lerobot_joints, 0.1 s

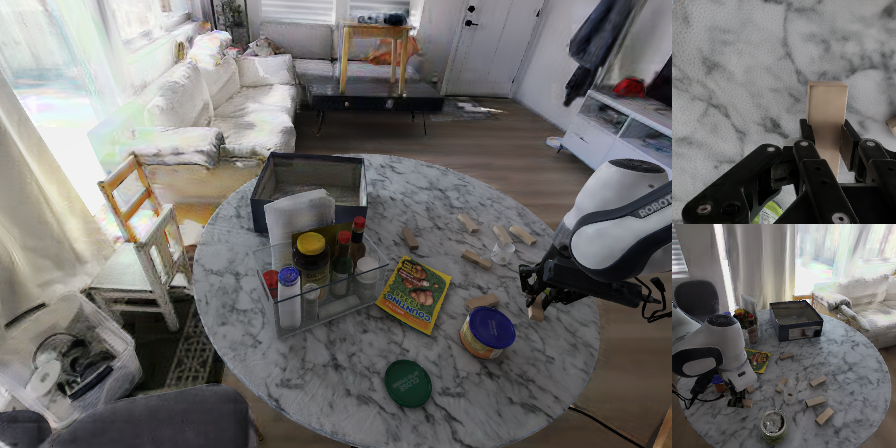R joints -26 14 1 -144 2 159 34, 424 -195 47, 0 0 -100, 87 50 0, 24. Camera 370 452 604, 59 -51 -63, -62 -78 6
{"j1.pos": -25.6, "j2.pos": 14.3, "j3.pos": 1.4, "j4.pos": -143.7, "j5.pos": 1.8, "j6.pos": 159.3, "j7.pos": 33.7, "grip.pos": 28}

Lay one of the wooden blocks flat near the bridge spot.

{"j1.pos": -26.0, "j2.pos": 17.5, "j3.pos": 1.7, "j4.pos": -142.4, "j5.pos": 2.4, "j6.pos": 161.1, "j7.pos": 33.3, "grip.pos": 0}
